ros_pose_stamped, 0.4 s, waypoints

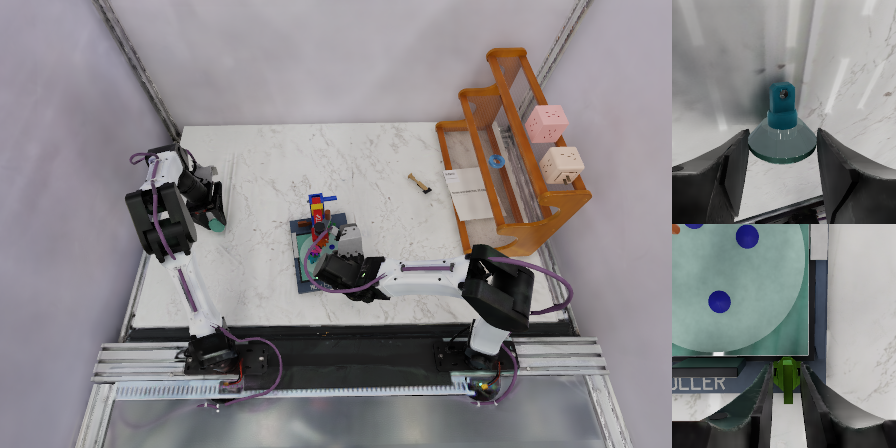R 208 4 45, 68 11 -72, 17 -99 1, 18. L 379 383 30, -2 -30 -95, 8 -95 30, 47. Camera -167 28 953, 50 0 -87, -1 -100 -1
right_pose: {position: {x: 0.2080, y: 0.0038, z: 0.0453}, orientation: {x: -0.925, y: -0.079, z: -0.370, w: 0.026}}
right_gripper: {position: 0.0184}
left_pose: {position: {x: 0.3789, y: 0.3832, z: 0.0300}, orientation: {x: 0.987, y: 0.037, z: -0.018, w: 0.153}}
left_gripper: {position: 0.0467}

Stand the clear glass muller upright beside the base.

right_pose: {position: {x: 0.2082, y: -0.0044, z: 0.0735}, orientation: {x: -0.925, y: -0.068, z: -0.374, w: 0.020}}
right_gripper: {position: 0.0587}
left_pose: {position: {x: 0.3751, y: 0.3757, z: 0.0561}, orientation: {x: 0.989, y: 0.041, z: 0.005, w: 0.143}}
left_gripper: {position: 0.0016}
